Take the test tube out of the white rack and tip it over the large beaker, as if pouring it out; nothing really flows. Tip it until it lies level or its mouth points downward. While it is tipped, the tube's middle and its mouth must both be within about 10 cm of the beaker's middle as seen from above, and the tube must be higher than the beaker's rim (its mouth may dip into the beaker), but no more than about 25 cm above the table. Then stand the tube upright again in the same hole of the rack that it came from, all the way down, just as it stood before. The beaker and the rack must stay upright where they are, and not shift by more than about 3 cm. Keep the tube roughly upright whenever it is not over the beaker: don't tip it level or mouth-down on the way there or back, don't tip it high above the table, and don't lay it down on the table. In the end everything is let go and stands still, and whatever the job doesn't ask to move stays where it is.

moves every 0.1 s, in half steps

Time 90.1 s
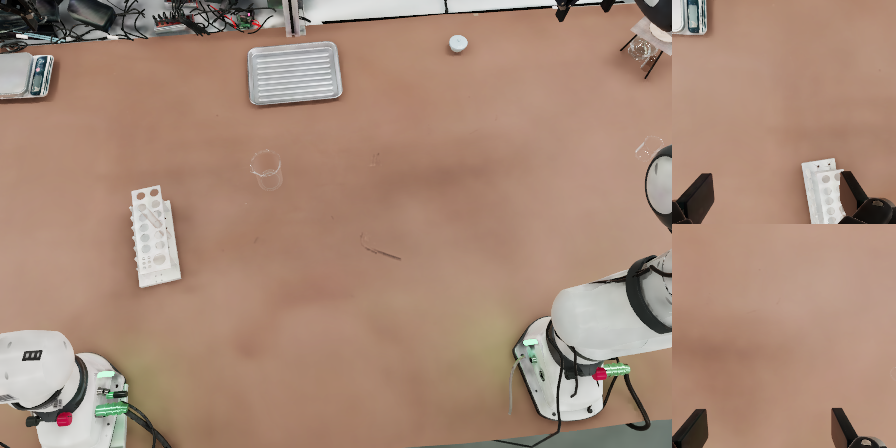C567 R618695438500600497597500524088e623640322 L352693430505600502599494510087e358641311

L507510489496496498500
L513522478491492495500
L524536463485488492493
L527542454483486492493
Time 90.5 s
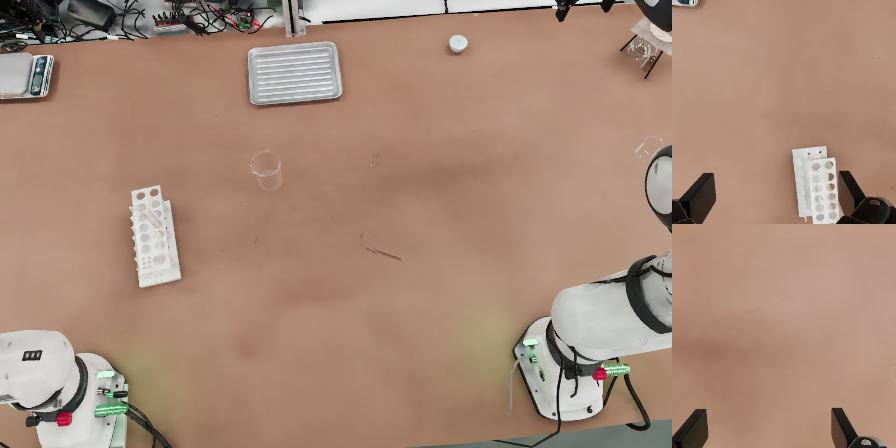C567 R618695438500600497597500524088e623640322 L355699425509599494598492518083e358641310

L525540457485486494495
L527540458485486492500
L531542456483486490500
L529544456483486490500
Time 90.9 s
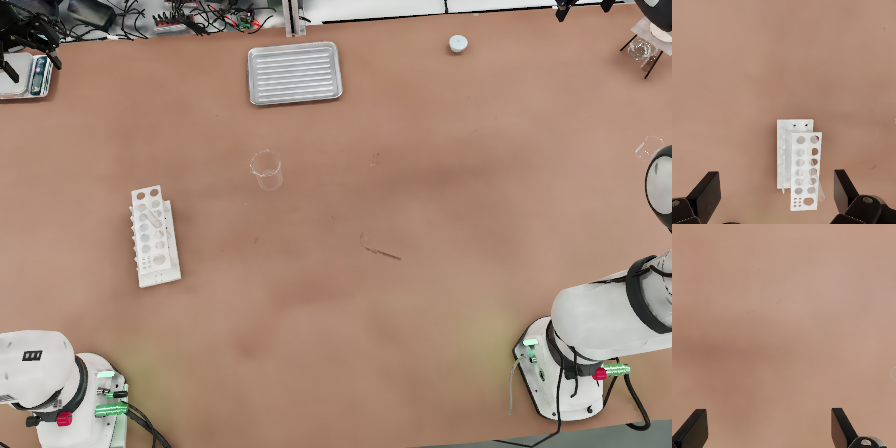C567 R618695438500600497597500524088e623640322 L361708416517597483595489529080e358641309

L527544456483484492493
L528544452483484492492
L529544454483484492494
L529544456483484492500
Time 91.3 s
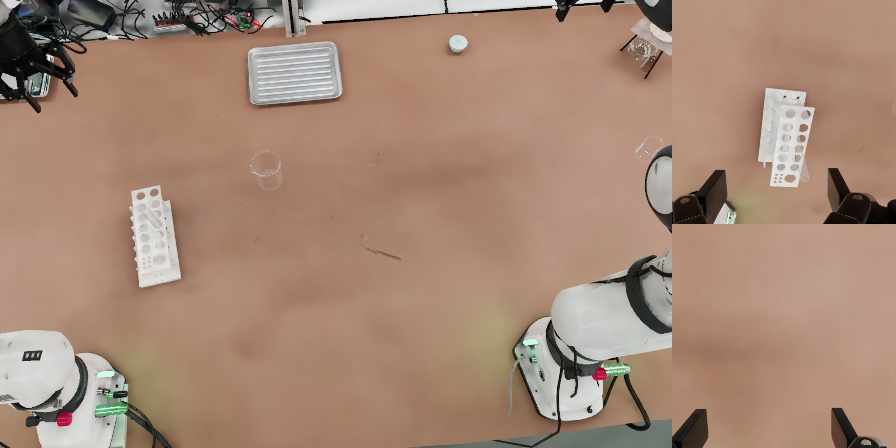C567 R618695438500600497597500524088e623640322 L367717407525593472590489542073e358640307

L529544456483484490500
L529544456485484490500
L527546458485484492493
L529546458483484492493
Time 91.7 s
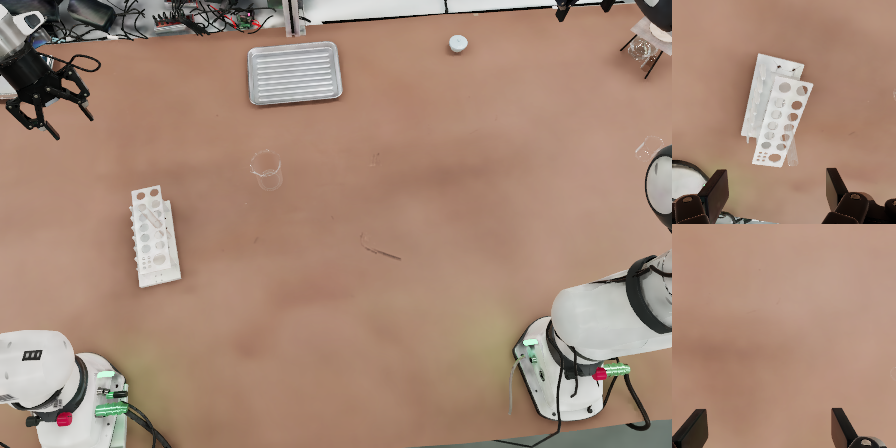C567 R618695438500600497597500524088e623640322 L373727397534587464584490554068e358640306

L531546458483486490495
L530546462483484490500
L530548462483484492500
L530548462485484492500
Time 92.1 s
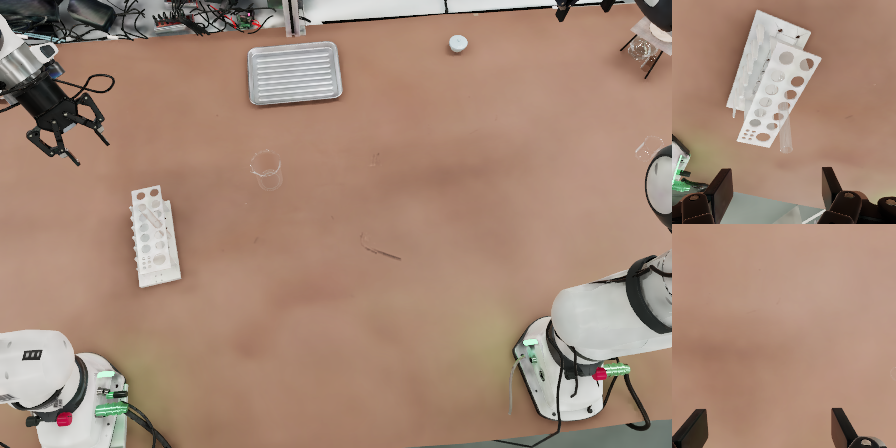C567 R618695438500600497597500524088e623640322 L379737389544579457576492564065e358640307

L530548464485484492493
L528546466485484492493
L525540471485488492495
L518528482491492495500
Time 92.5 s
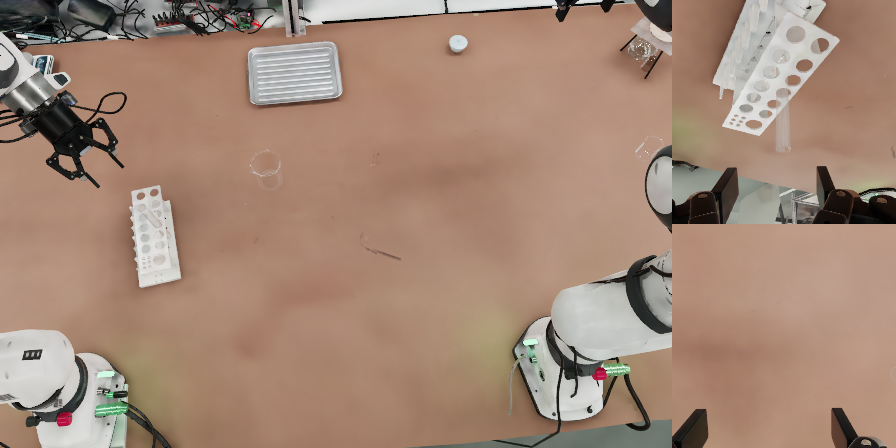C567 R618695438500600497597500524088e623640322 L384746382553571453569496572058e357641309

L515520488494494497500
L515518488494492497500
L514520486494494497500
L509520491496494497500
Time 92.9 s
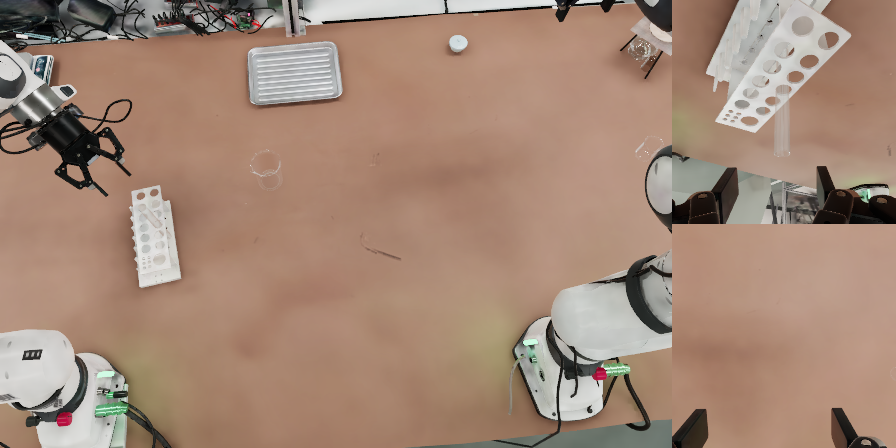C567 R618695438500600497597500524088e623640322 L387750379556567452566498575058e357641310

L507512495496496497500
L507510495
L508510497496498498500
L507510495496496498500
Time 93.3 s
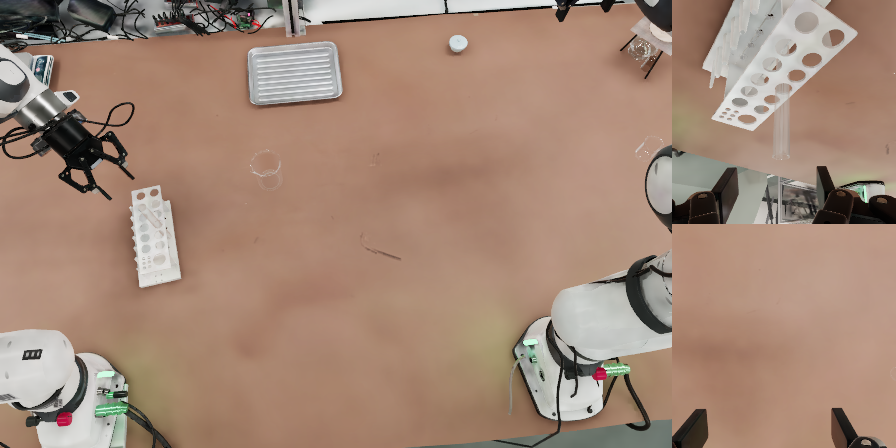C567 R618695438500600497597500524088e623640322 L388752378558565451564500577058e357642311

L507512495
L505510495498496498500
L504504500
hold
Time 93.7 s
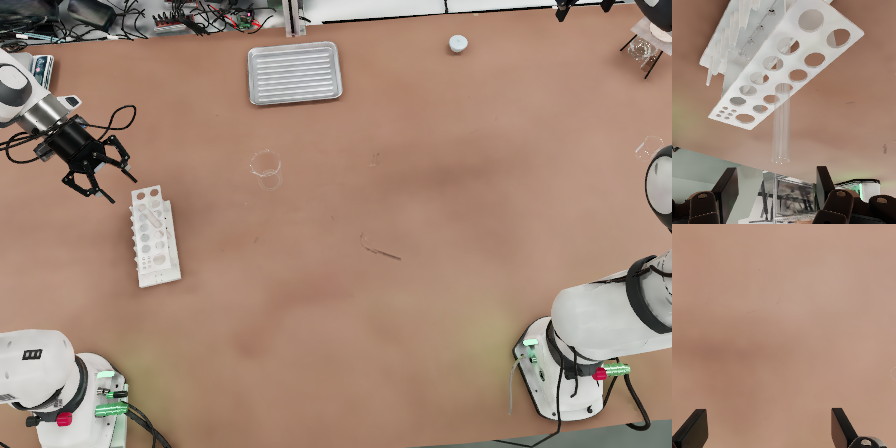C567 R618695438500600497597500524088e623640322 L389754377560564451563500578058e357642312

hold
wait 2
L508516497
L515534492
L526554485
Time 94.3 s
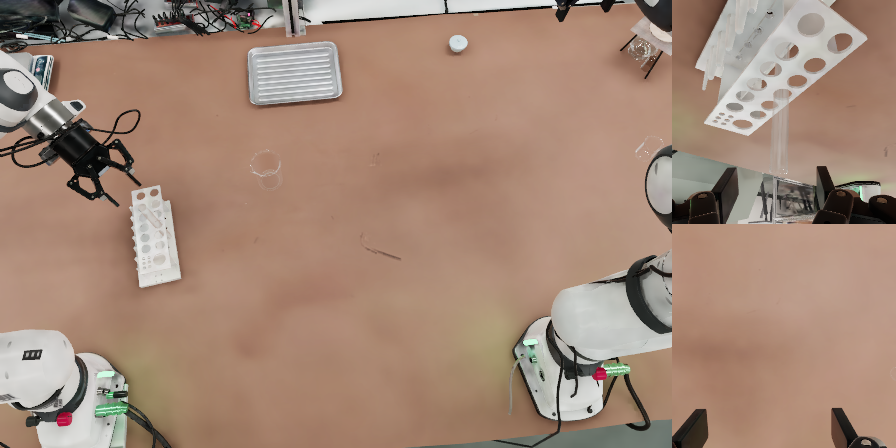C567 R618695438500600497597500524088e623640322 L391758376560564451563500578058e357642313

L530558482
L519534488
L515526488
L515524488
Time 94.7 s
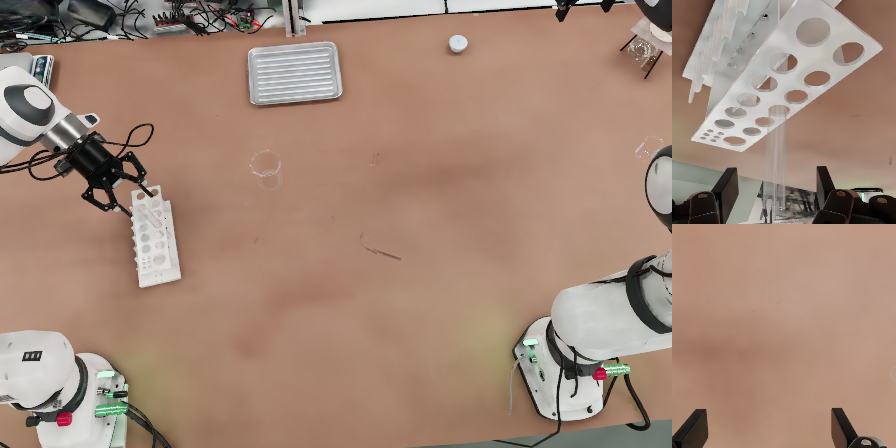C567 R618695438500600497597500524088e623640322 L395766373560564451563500578058e358643315

L520532483
L515522490
L507514495
L507514495
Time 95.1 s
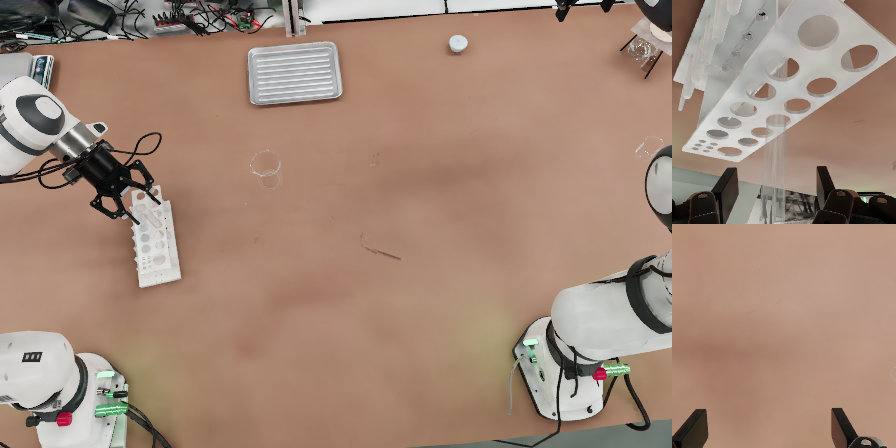C567 R618695438500600497597500524088e623640322 L398770371560564452563500578058e358644316

L509516493
L509514495
L507510495
L507512493
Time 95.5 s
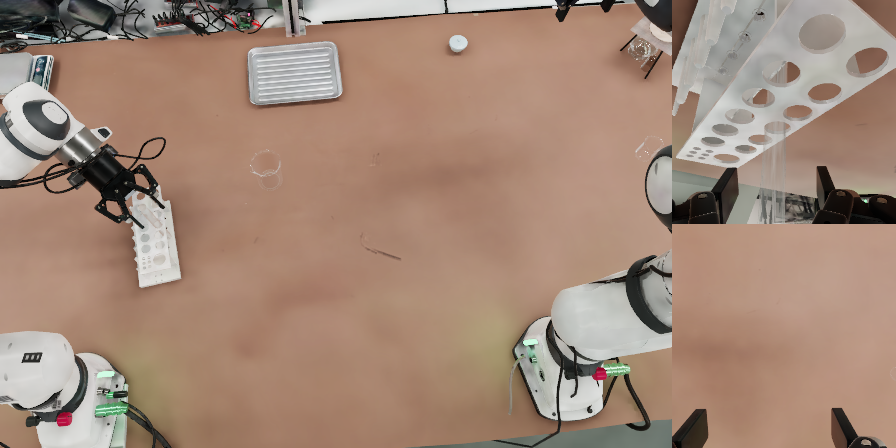C567 R618695438500600497597500524088e623640322 L399773370560564452563500578058e359644317

L507514493
L506510497
L504504500
hold
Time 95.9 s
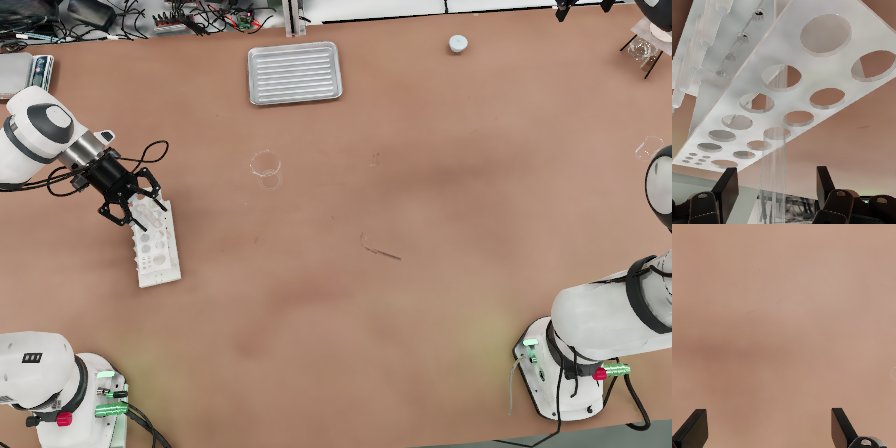C567 R618695438500600497597500524088e623640322 L400774369560564452563500578058e359645318

hold
hold
L500500500502500500471
L500500500500500500471
L500498498500500500474
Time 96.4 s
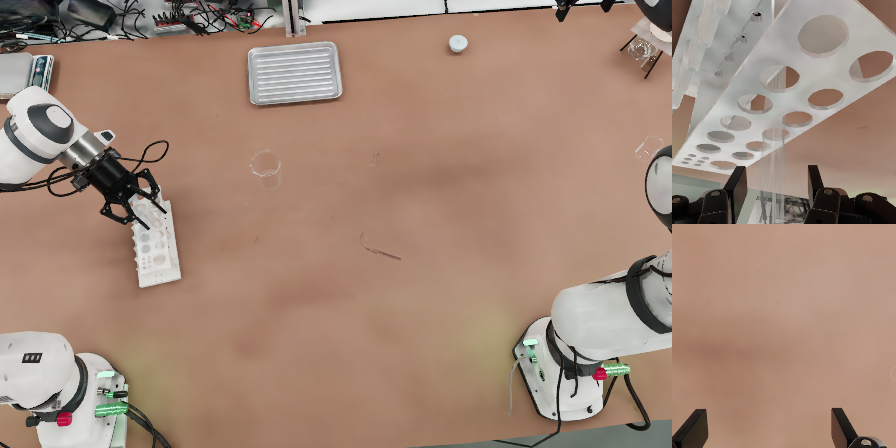C567 R618695438500600497597500524088e623640322 L400775369560564452563500578042e359644318

L500498498500500500484
L500498500500500500493
hold
hold
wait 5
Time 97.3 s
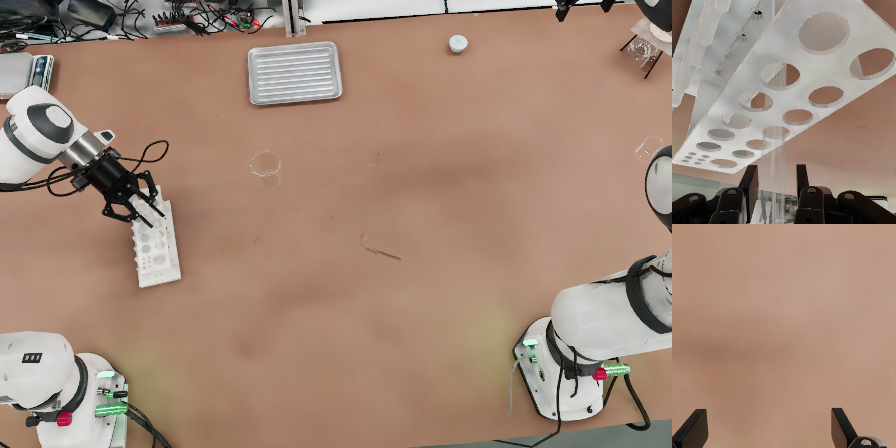C567 R618695438500600497597500524088e623640322 L400774369560564452563500578030e359644318

L500500500500500500470
L500502500500500500470
L500502500500500500473
L500502500500500500481
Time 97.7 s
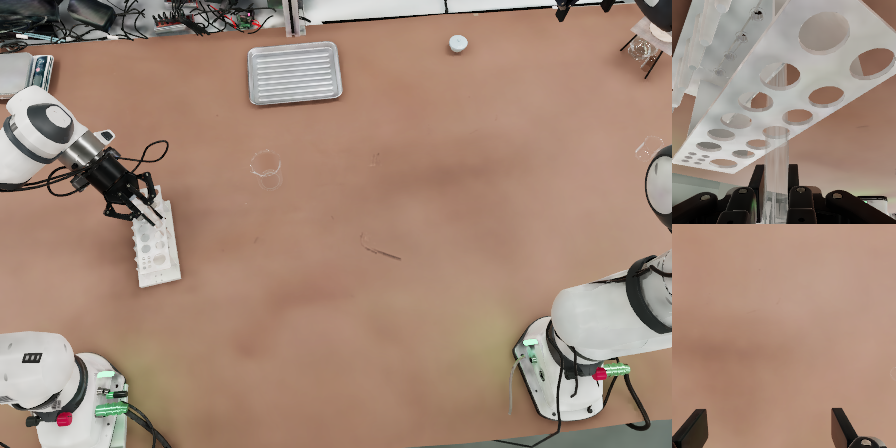C567 R618695438500600497597500524088e623640322 L400774369560564452563500578018e359644317

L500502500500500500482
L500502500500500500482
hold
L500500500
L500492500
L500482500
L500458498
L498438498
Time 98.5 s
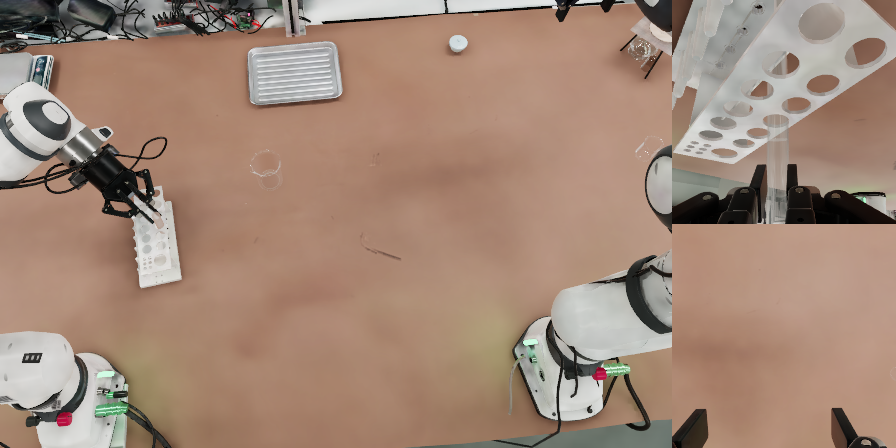C567 R618695438500600497597500524088e623640322 L400769370560564452563500578012e359643315

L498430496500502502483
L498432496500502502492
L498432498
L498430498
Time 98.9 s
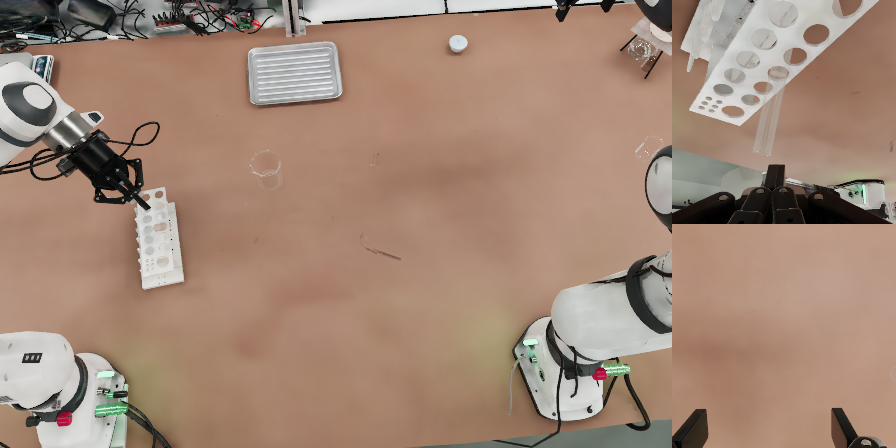C567 R618695438500600497597500524088e623640322 L401755370560564452563500578000e360640307

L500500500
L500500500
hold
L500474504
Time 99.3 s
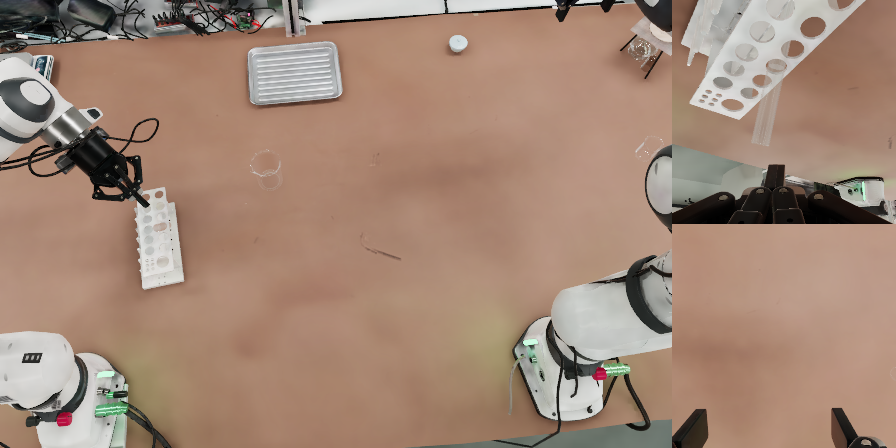C567 R618695438500600497597500524088e623640322 L401754370560564452563500577000e360640306

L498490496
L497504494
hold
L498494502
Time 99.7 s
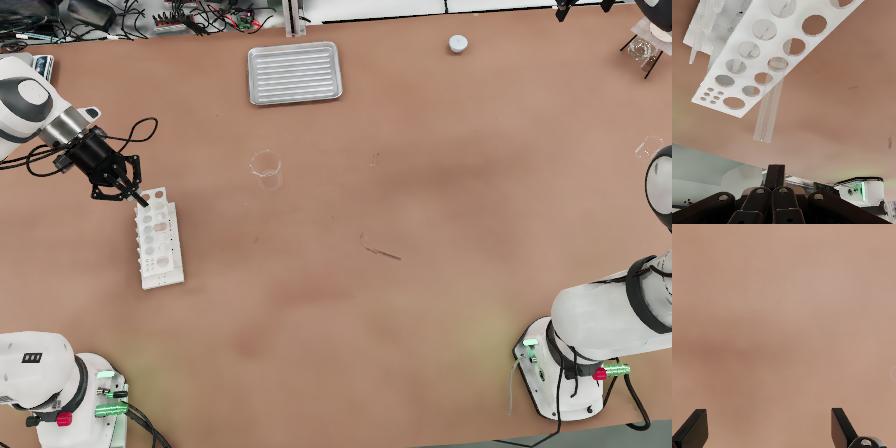C567 R618695438500600497597500524088e623640322 L401754370559564452563500578000e360639305

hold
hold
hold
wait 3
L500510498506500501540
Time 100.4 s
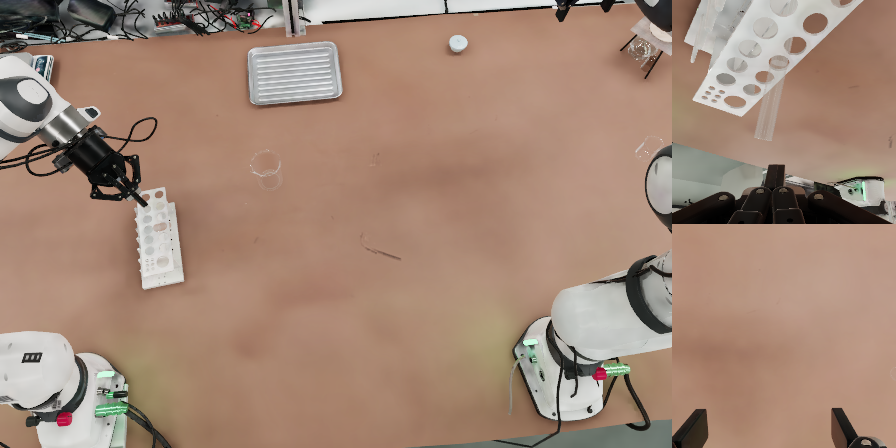C567 R618695438500600497597500524088e623640322 L400754370559565452563500577001e360639304

L500518496510500503540
L499536492519498508540
L499546490525500509540
L503554488529500511532
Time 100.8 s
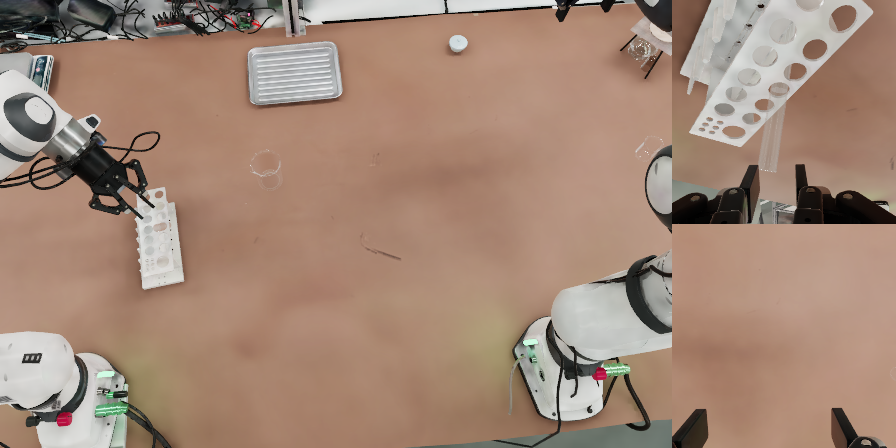C567 R618695438500600497597500524088e623640322 L400761368555574462564492577033e361638298

L507554489529498509523
L505534495519498506515
L507526495515498504506
L508524501517500506500
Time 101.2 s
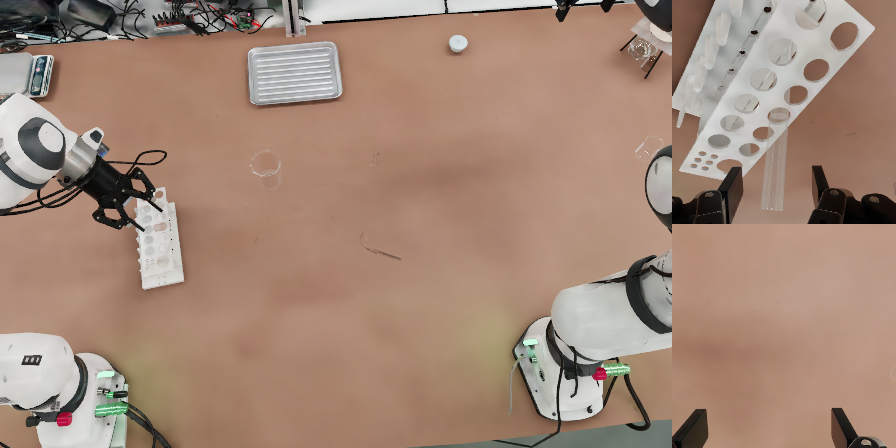C567 R618695438500600497597500524088e623640322 L400768367551582473564484575052e363636292

L511532495519500506500
L509520493510500503500
L506512499506498501500
L506512501
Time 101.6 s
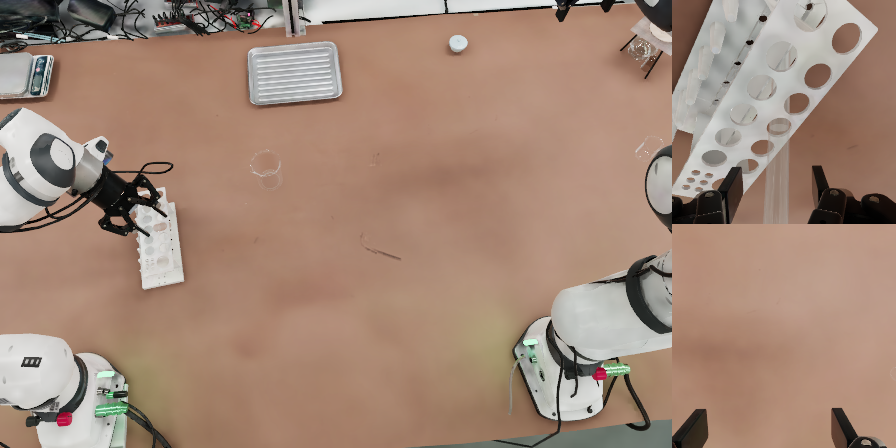C567 R618695438500600497597500524088e623640322 L402773366549585480564481574052e364636290

L510516499504500500500
L510516499504500500500
L506512501
L508512499
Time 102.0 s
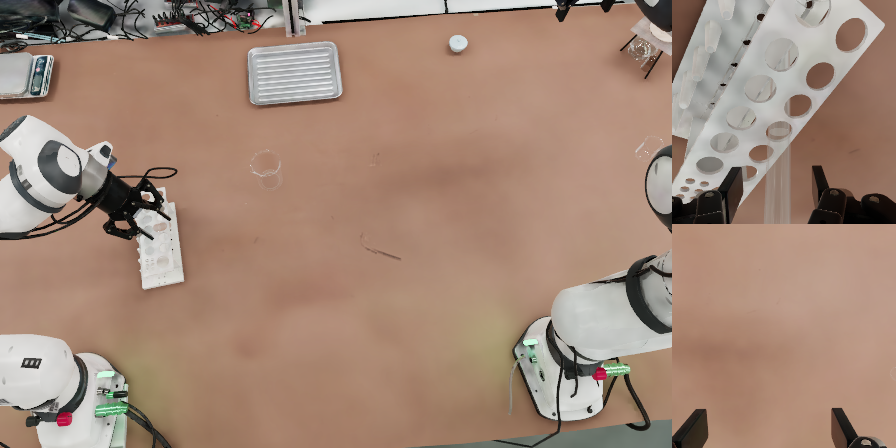C567 R618695438500600497597500524088e623640322 L403775365549585481564480574052e364636290

L508510501
L506510501
L504506502
hold
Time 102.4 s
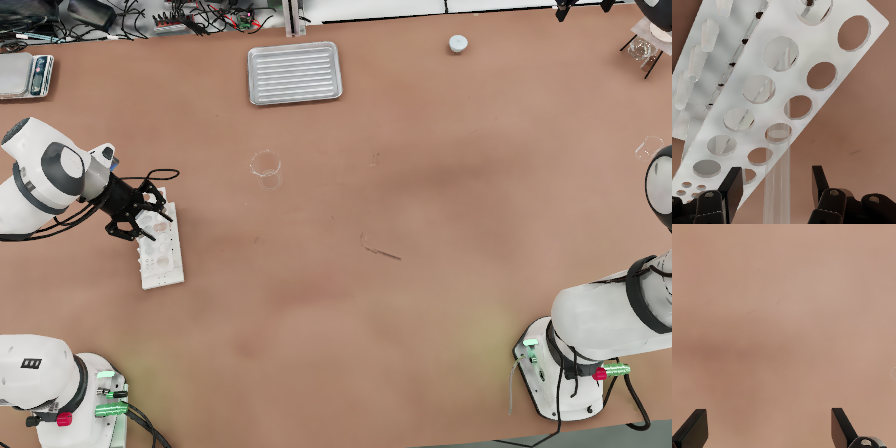C567 R618695438500600497597500524088e623640322 L404776365549585481564479574052e364636291

hold
hold
hold
hold
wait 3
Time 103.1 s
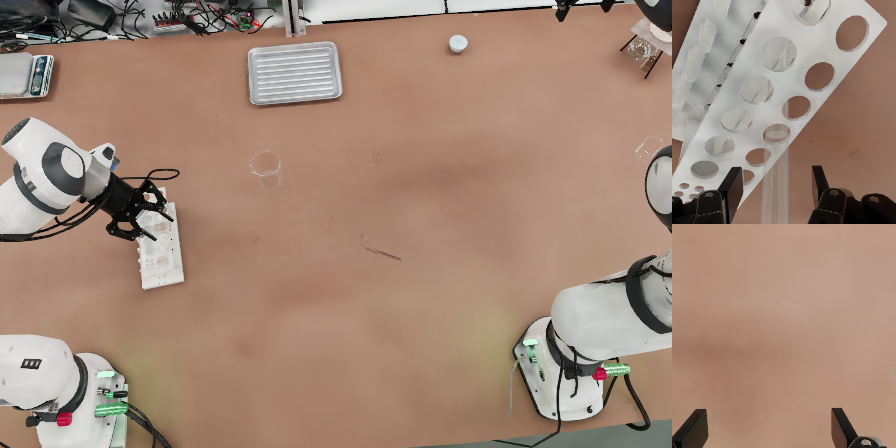C567 R618695438500600497597500524088e623640322 L404776365549585481564479574052e364636291

L500500502500500500478
L500498502500500500478
L500500500500500500460
L500500498500500500460
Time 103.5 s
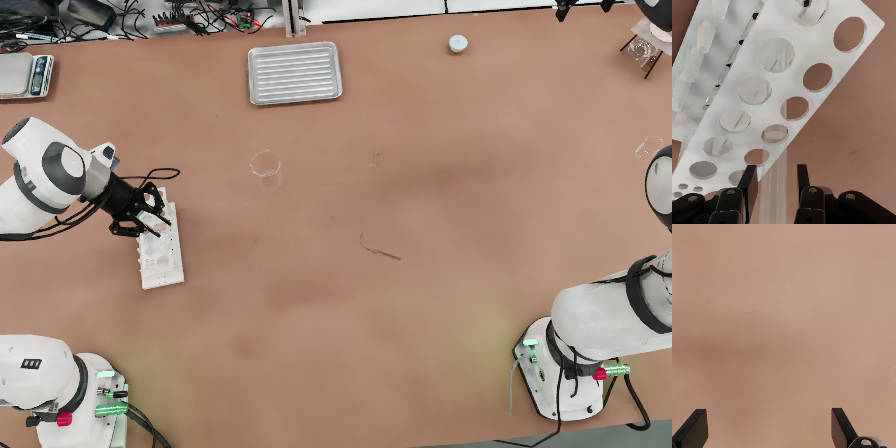C567 R618695438500600497597500524088e623640322 L404776365549585481564479574026e364636292

L500500498500500500469
L500498500500500500478
L500498500500500500482
L500498500500500500482
L500498500500500500482
hold
L500492500496500498490
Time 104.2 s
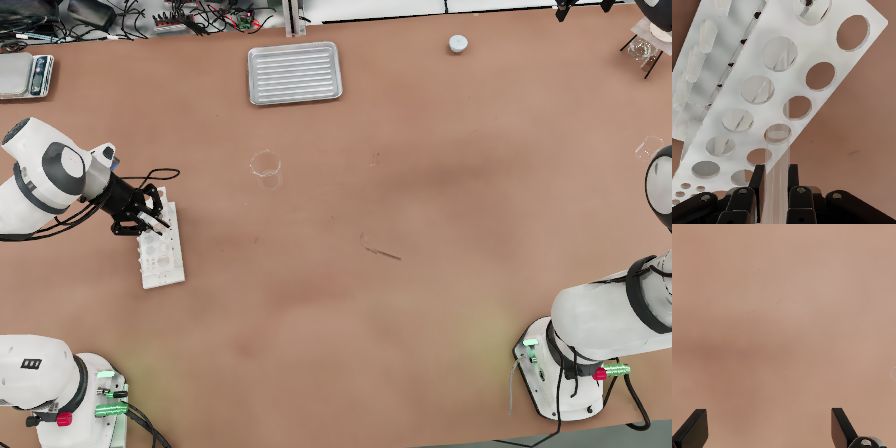C567 R618695438500600497597500524088e623640322 L404776365549585481564479574018e364636292

L500488498492500497490
L498476500481500494490
L496472500475500491490
L495468507472502489490
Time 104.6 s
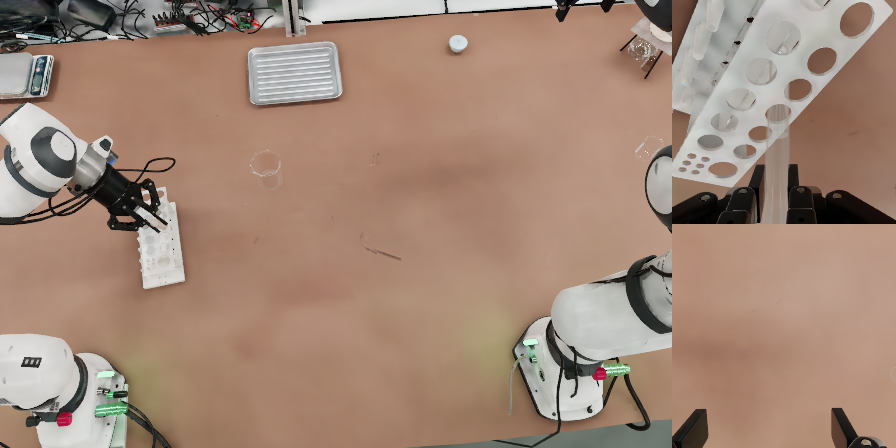C567 R618695438500600497597500524088e623640322 L404771365554579470563486576018e363637295

L495468509473502491490
L495468511473502491490
L494468513473500491490
L492470513477500493490
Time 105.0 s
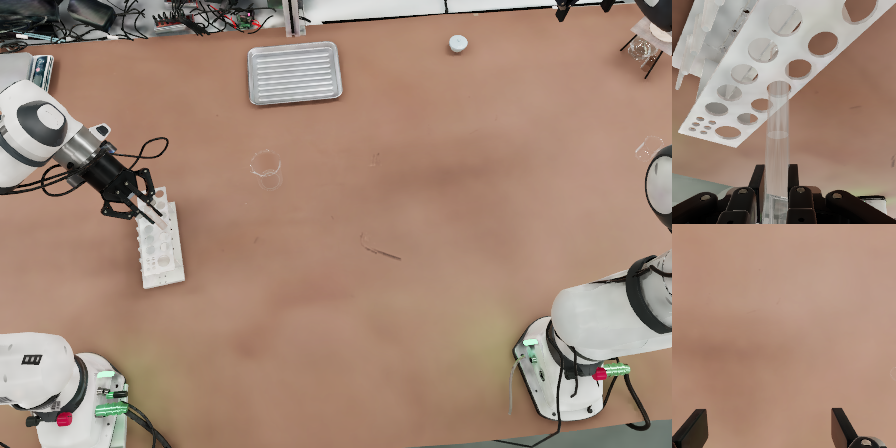C567 R618695438500600497597500524088e623640322 L403764367559568456562497578018e361639304

L495468513483502494490
L499458506492502497490
L498452500
L496444498
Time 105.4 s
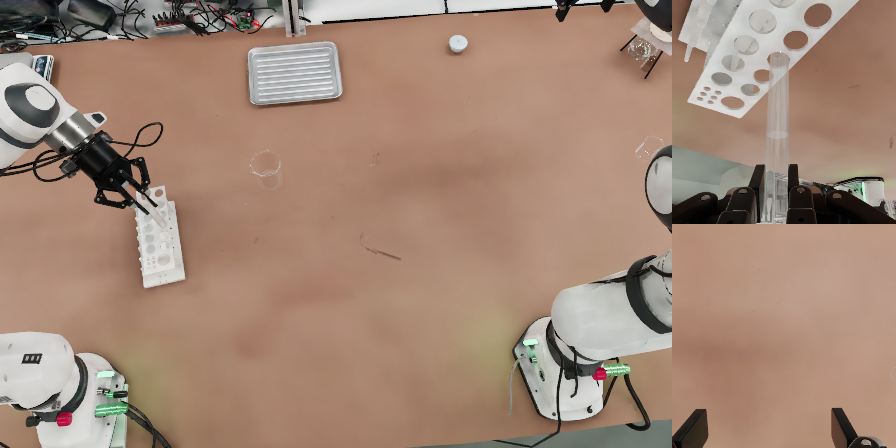C567 R618695438500600497597500524088e623640322 L403754368560564452563499578018e360639305

L498440498
L505442509
L516446518
L533464536
